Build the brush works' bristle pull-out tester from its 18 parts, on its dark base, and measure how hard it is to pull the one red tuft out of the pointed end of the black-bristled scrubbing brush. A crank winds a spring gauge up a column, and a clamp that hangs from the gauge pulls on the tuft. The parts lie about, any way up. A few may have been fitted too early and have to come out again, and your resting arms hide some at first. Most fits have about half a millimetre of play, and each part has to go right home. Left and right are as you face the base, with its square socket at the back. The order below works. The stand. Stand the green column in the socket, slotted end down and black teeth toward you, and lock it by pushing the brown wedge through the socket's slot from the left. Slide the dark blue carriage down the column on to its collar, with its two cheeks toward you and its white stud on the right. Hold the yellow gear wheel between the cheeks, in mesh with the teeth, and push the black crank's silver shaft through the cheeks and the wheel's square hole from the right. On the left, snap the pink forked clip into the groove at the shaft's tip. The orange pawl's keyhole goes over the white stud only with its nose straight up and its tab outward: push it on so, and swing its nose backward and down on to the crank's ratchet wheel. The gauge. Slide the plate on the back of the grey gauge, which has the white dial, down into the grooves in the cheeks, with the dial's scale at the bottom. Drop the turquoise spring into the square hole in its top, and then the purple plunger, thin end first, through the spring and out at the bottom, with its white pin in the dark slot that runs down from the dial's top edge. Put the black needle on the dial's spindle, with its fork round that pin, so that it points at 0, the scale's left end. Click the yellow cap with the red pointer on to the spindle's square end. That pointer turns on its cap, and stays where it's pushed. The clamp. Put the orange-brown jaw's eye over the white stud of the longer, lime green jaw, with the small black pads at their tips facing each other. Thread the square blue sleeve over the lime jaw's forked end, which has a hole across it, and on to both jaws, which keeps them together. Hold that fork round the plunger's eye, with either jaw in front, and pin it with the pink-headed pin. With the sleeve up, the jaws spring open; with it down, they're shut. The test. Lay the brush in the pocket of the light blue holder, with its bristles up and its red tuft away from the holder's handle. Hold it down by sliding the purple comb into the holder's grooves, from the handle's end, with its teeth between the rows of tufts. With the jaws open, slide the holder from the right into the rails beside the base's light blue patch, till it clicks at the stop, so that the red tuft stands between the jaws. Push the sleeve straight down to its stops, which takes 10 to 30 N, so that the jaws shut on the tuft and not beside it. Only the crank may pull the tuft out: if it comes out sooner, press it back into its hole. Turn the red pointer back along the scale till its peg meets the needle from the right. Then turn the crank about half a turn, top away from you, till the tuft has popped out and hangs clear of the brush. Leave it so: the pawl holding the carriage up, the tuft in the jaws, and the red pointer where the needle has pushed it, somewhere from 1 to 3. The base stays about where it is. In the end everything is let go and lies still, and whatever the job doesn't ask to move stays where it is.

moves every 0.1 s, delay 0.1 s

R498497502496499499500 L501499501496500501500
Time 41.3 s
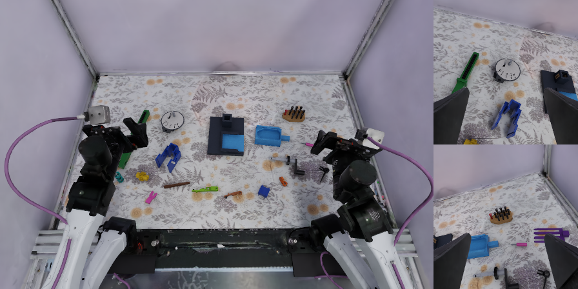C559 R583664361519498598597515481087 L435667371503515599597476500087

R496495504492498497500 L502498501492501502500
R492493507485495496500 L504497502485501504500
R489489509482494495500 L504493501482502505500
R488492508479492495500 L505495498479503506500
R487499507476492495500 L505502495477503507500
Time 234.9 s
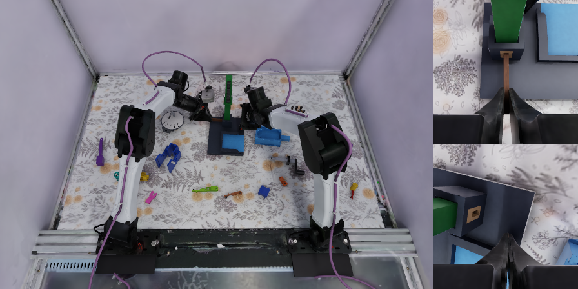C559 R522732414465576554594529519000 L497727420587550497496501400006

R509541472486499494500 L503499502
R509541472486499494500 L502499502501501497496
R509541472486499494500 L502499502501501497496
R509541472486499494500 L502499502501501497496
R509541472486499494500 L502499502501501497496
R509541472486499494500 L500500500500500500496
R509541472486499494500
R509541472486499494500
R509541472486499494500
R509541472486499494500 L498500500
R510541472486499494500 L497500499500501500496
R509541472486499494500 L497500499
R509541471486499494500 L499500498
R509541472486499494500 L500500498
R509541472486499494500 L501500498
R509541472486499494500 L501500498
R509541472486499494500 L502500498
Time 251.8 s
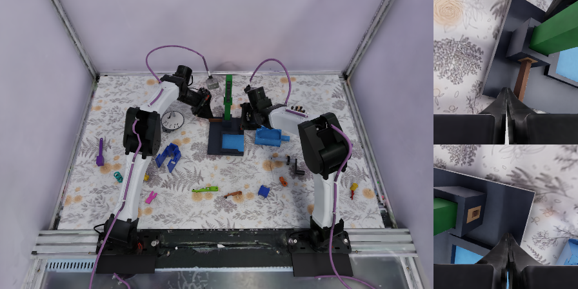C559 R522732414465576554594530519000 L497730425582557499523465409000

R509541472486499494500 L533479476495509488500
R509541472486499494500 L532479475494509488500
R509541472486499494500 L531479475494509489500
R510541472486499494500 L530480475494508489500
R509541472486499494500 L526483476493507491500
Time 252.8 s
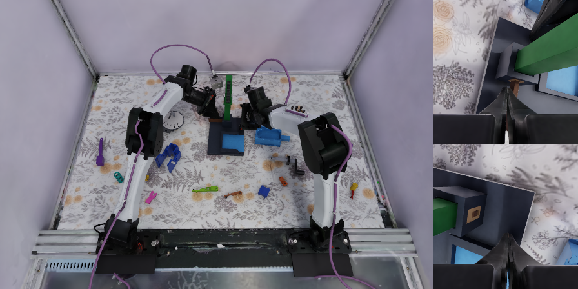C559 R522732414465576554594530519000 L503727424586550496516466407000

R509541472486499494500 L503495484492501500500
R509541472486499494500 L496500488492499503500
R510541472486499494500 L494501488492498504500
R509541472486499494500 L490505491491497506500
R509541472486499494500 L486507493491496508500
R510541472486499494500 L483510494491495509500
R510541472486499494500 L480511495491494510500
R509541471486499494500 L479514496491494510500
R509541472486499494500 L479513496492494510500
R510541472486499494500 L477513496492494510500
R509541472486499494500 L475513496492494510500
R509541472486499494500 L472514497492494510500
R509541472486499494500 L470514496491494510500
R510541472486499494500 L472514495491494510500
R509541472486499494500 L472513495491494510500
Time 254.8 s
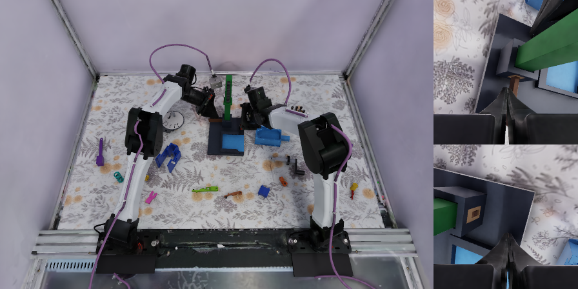C559 R522732414465576554594530519000 L502727424585552496517466407000

R509541472486499494500 L476513495492495509500
R510541472486499494500 L476513495492495509500
R510541472486499494500 L487504500496497504500
R510541472486499494500 L499496504501500500500
R510541472486499494500 L499491505
R510541472486499494500 L498487506
R510541472486499494500 L484484505
R510541472486499494500 L472483504
R510541472486499494500 L468488503507499499500
R510541472486499494500 L466491500511499500500
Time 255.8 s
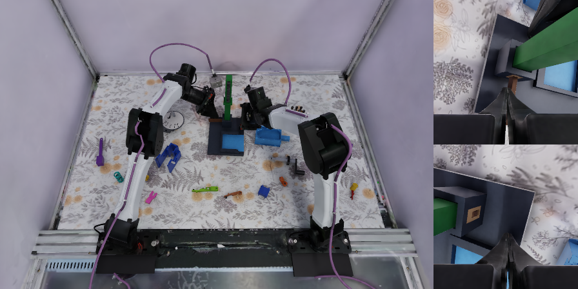C559 R522732414465576554594530519000 L502726423586551495514466407000

R510541472486499494500 L465494499515499501500
R510541472486499493500 L468496499517499503500
R511541472487500493500 L471499502518499503500
R512541473487500492500 L471502503518498503500
R512540473487500492500 L469505502517497504500
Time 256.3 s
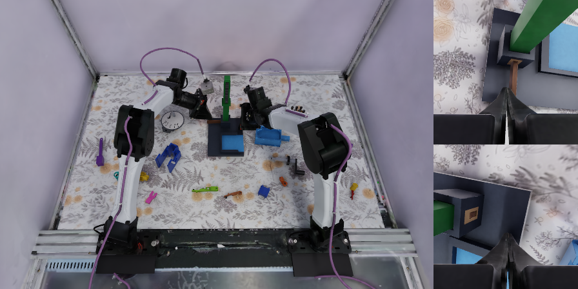C559 R521732414463576554593531520000 L496725421588548501510484402000

R513540473487500492500 L466508501516496504500
R513540473487500492500 L470511502511496505500
R513540473487500492500 L475514503505495505500
R513540473487500492500 L484507506503496505500
R513540473487500492500 L492495516509497503500
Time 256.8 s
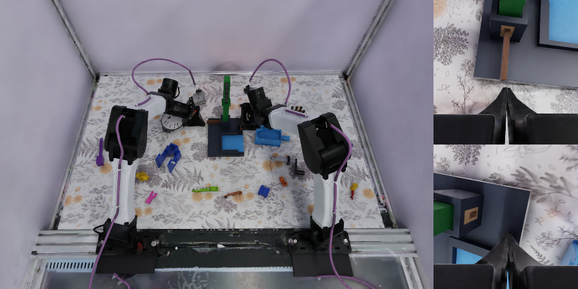C559 R521732414463576554593531520000 L489731416587549505511491401000

R513540473487500492500 L497490522512497503500
R513540473487500492500 L499490523512497503500
R513540473487500492500 L500490523512497503500
R513540473487500492500 L499490525512496502500
R513540473487500492500 L498489527513495502500
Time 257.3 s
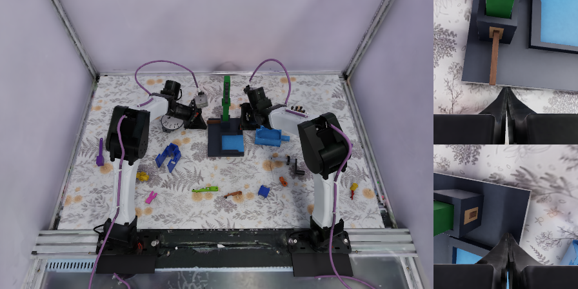C559 R521732414463576554593531520000 L491732414587549502509488401000

R513540473487500492500 L496490528513495502500
R513540473487500492500 L494490529513495503500
R513540473487500492500 L492490528513495503500
R513540473487500492500 L491491528513495503500
R513540473487500492500 L491491528513495503500
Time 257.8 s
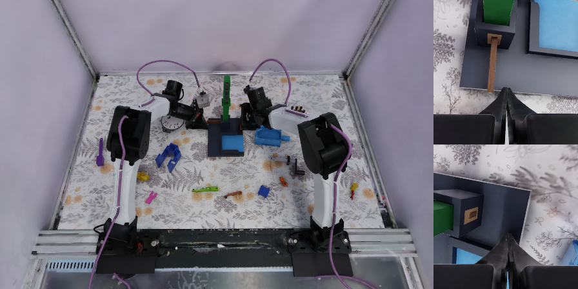C559 R521732414463576554593531520000 L492731414587549502509488401000

R513540473487500492500 L491491528513495503500
R513540473487500492500 L492490527513495503500
R513540473487500492500 L494490523511496502500
R513540473487500492500 L495490518509497501500
R513540473487500492500 L496489516508498500500
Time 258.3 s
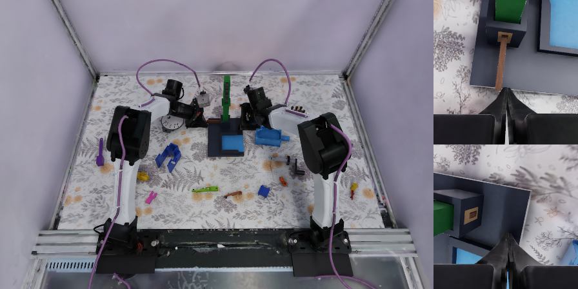C559 R521732414463576554593531520000 L492732416586551506511492401000

R513540473487500492500 L497489515508499500500
R513540473487500492500 L497489515508499499500
R513540473487500492500 L498488514508499499500
R513540473487500492500 L499488513507499499500
R513540473487500492500 L502493499
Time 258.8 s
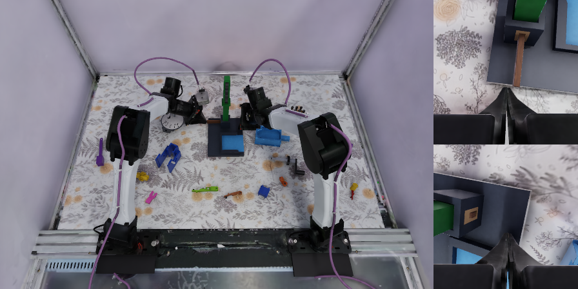C559 R521732414463576554593531520000 L490730422585551513514501401000

R513540473487500492500 L504499488496502500500
R513540473487500492500 L504503485494503500500
R513540473487500492500 L504504485494503500500
R513540473487500492500 L503505486494502500500
R513540473487500492500 L503503490495502499500
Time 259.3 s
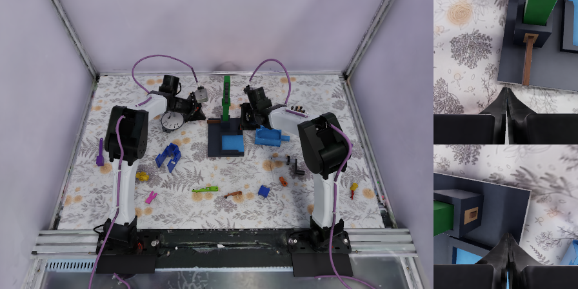C559 R521732414463576554593531520000 L489729423585551514515503401000

R513540473487500492500 L502502492497501499500
R513540473487500492500 L503501494498501499500
R513540473487500492500 L503501496
R513540473487500492500 L502501496
R513540473487500492500 L501502497
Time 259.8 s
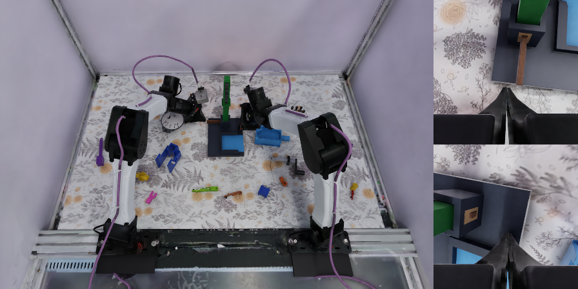C559 R521732414463576554593531520000 L490729421585551512514501401000

R513540473487500492500 L500502498
R513540473487500492500 L499502499
R513540473487500492500
R513540473487500492500
R513540473487500492500 L500499502
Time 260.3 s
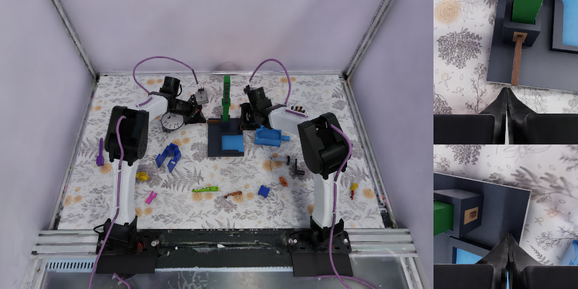C559 R521732414463576554593531520000 L490730420585551511513499401000

R513540473487500492500 L500499502
R513540473487500492500 L500499502
R513540473487500492500 L498498500501498499500
R513540473487500492500 L496496499501495499500
R513540473487500492500 L494495498502494499500
R513540473487500492500 L495495500502495500500
R513540473487500492500 L497496504503496500500
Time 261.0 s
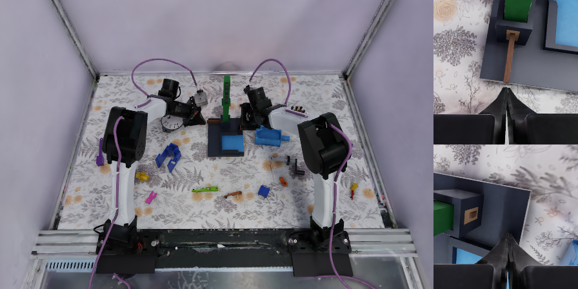C559 R521732414463576554593531520000 L489729418586550513516499401000

R513540473487500492500 L499499505502497501500
R513540473487500492500 L500503504500497502500
R513540473487500492500 L500505504500497502500
R513540473487500492500 L501505504500498502500
R513540473487500492500 L500505504500498502500
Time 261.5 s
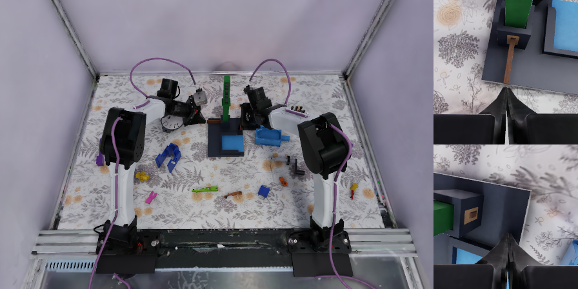C559 R521732414463576554593531520000 L490727418586548515517501401000

R513540473487500492500 L500505504500498503500
R513540473487500492500 L499505504500498503500
R513540473487500492500 L499505504500498503500
R513540473487500492500 L498505504500498503500
R513540473487500492500 L498505504500498503500
R513540473487500492500 L498505504500498502500
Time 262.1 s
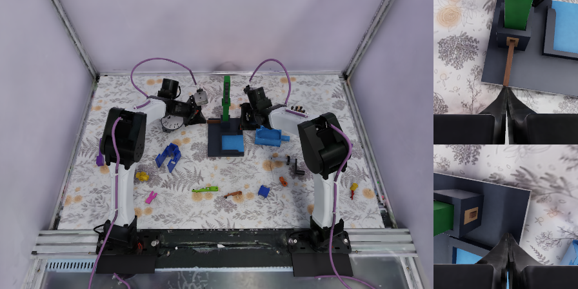C559 R521732414463576554593531520000 L490727418586549515517501401000

R513540473487500492500 L499504503
R513540473487500492500 L499503503
R513540473487500492500 L500503502
R513540473487500492500 L500502502
R513540473487500492500 L501502501
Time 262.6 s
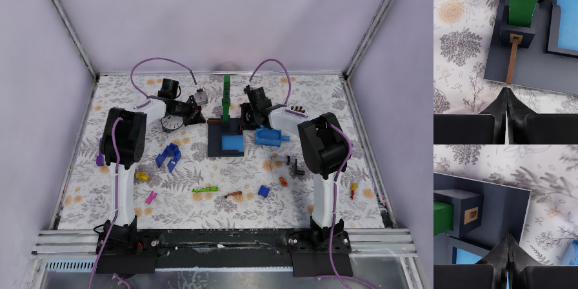C559 R521732414463576554593531520000 L489727419585550517519501402000

R513540473487500492500 L501502501
R513540473487500492500 L500503500
R513540473487500492500 L500503500
R513540473487500492500 L500503500
R513540473487500492500 L500503500
R513540473487500492500 L500503500
R513540473487500492500 L500503500
R513540473487500492500 L500503500
R513540473487500492500 L500503500
R513540473487500492500 L500502500
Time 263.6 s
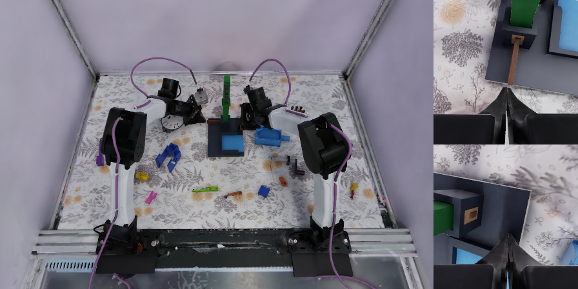C559 R521732414463576554593531520000 L489727419585550517519501402000

R513540473487500492500
R513540473487500492500
R513540473487500492500
R513540473487500492500
R513540473487500492500 L501500498
R513540473487500492500 L501501497
R513540473487500492500 L501501497
R513540473487500492500 L501502496
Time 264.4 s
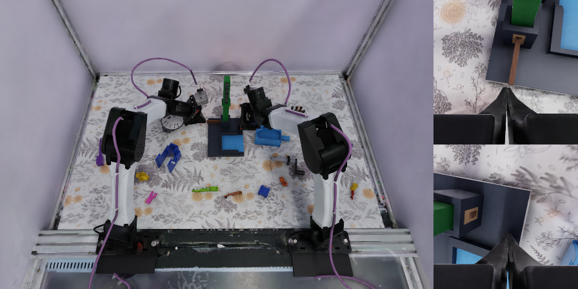C559 R521732414463576554593531520000 L490728420585550517519502402000

R513540473487500492500 L502502495
R513540473487500492500 L503502495
R513540473487500492500 L504502495
R513540473487500492500 L505503495
R513540473487500492500 L505503495
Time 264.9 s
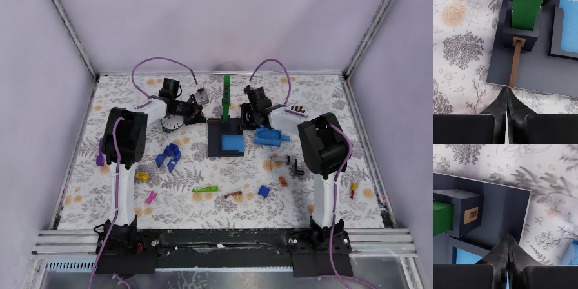C559 R521732414463576554593531520000 L490727420585550517518502402000

R513540473487500492500 L506503496
R513540473487500492500 L506503496
R513540473487500492500 L506503496
R513540473487500492500 L505503497
R513540473487500492500 L505503498
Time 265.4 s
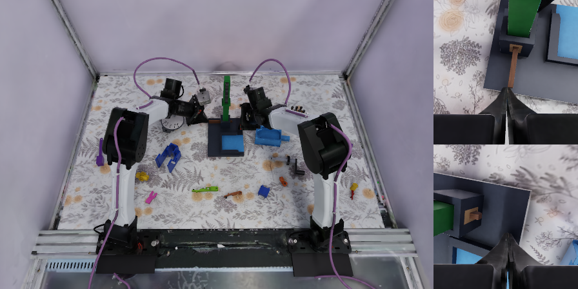C559 R521732414463576554593531520000 L492727419586549516518502402000

R513540473487500492500 L505503498
R513540473487500492500 L504504499
R513540473487500492500 L503504499
R513540473487500492500 L501504500
R513540473487500492500 L500504500
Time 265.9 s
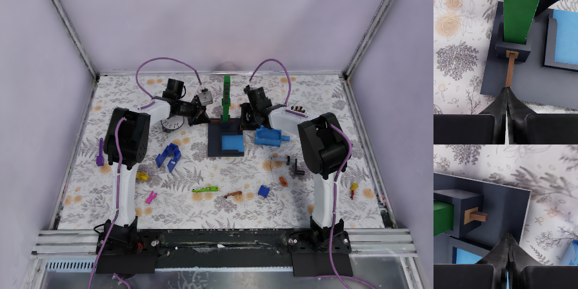C559 R521732414463576554593531520000 L494727419586549516517501402000

R513540473487500492500 L500504500
R513540473487500492500 L500504500
R513540473487500492500 L500503500
R513540473487500492500 L499503499
R513540473487500492500 L499502499
R513540473487500492500 L499502499
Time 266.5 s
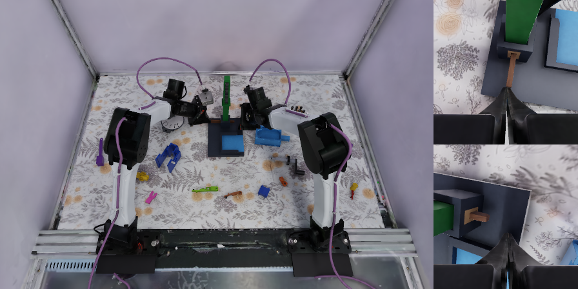C559 R521732414463576554593531520000 L494727419585550517518502402000

R513540473487500492500 L499502499
R513540473487500492500 L500501499
R513540473487500492500 L500501499
R513540473487500492500
R513540473487500492500
R513540473487500492500
R513540473487500492500
R513540473487500492500
R513540473487500492500 L505498495500502499500
R513540473487500492500 L511495492500504497500
R513540473487500492500 L515493489500506496500
R513540473487500492500 L518491488500507494500
R513540473487500492500 L520489486500508494500
R513540473487500492500 L520489486500508494500
R513540473487500492500 L522488485500509493500
R513540473487500492500 L524487484500510492500
R513540473487500492500 L526486482500510491500
R513540473487500492500 L529485481499511491500
R513540473487500492500 L530484480499512490500
R513540473487500492500 L530484480500512491500
R513540473487500492500 L529484480500512491500
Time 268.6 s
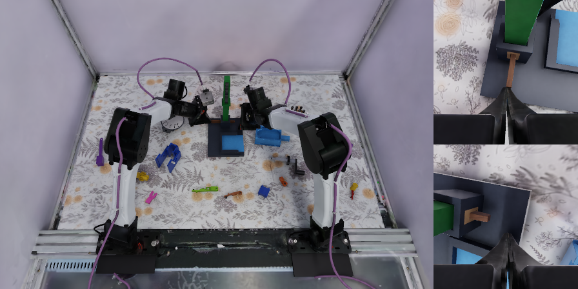C559 R521732414463576554593531520000 L495728419585550517519501402000

R513540473487500492500 L529484480500512491500
R513540473487500492500 L529484480500512491500
R513540473487500492500 L529484480500512491500
R513540473487500492500 L529484480500512491500
R513540473487500492500 L529484480500512491500
R513540473487500492500 L529484480500512491500
R513540473487500492500 L532482478500513490500
R513540473487500492500 L535480477500514489500
R513540473487500492500 L537479476500515489500
R513540473487500492500 L539478475501516488500
R513540473487500492500 L541476474501516487500
R513540473487500492500 L544475472501517487500
R513540473487500492500 L544475472501517486500
R513540473487500492500 L544475472501517487500
R513540473487500492500 L544475472501517487500
R513540473487500492500 L544475472501518487500
R513540473487500492500 L544475472501517487500
R513540473487500492500 L544475472501517487500
R513540473487500492500 L544475472501517487500
R513540473487500492500 L544475472501517487500
R513540473487500492500 L544475472501517487500
R509529480490500494500 L532481480501513490500
R506519488494500496500 L521488488501508493500
R503509494497500498500 L510493494501504497500
R500501500500500500500 L502498500501501499500
R499498502501500500500 L500500502501500500500
R499495501 L498500501
R499491501 L496500501
R499484501 L492499500
R499479501 L490498500
R499476501 L490498499
R499475502 L490497499
R498475504503500501500 L488495499
R497474505504500502500 L486494498
R497475506504500502500 L485491498
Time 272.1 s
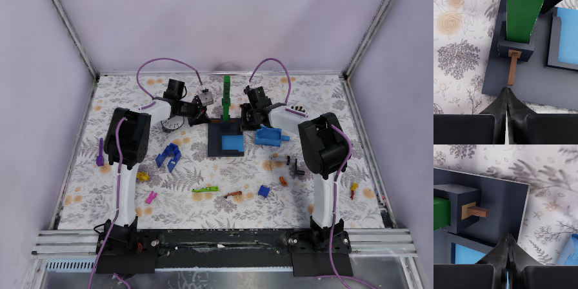C559 R521732413464578551593530519000 L494728419585550517519502402000

R497474506505500502500 L485489498
R497475506505500502500 L486486497
R497474507505500502500 L489485497
R496475508505500502500 L492484498
R496476509506500503500 L495483498501502498500
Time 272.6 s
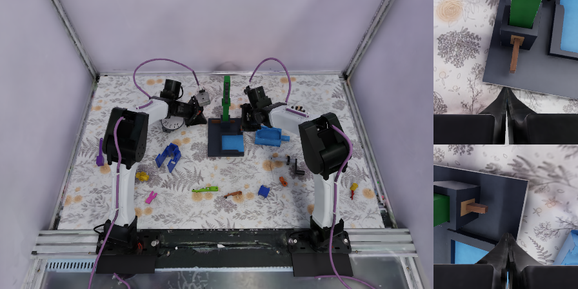C559 R522731412465579550594530519000 L491729419584552517519501402000

R496482508505500502500 L495482499502502497500
R498492504503500501500 L496482499502501497500
R498500503 L496481500502501497500
R499503502 L496482501502501497500
R499503502 L497483501503501498500
